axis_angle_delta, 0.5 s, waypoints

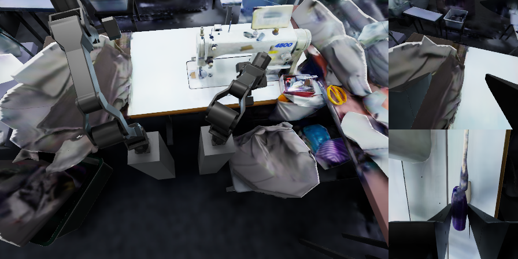R 225 -313 61, 44 -13 -89, -90 0 -44, 19. L 331 255 310, 73 19 -65, 25 -97 0, 85. Camera -237 -32 774, 36 -4 -93, -11 -99 0

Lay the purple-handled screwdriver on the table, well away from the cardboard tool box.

right position: 0.6 14.0 -2.0; rotation: 0.09 -0.02 1.00 5.4; gripper: 0.7
left position: -1.0 3.5 1.2; rotation: 0.00 0.02 1.00 6.7
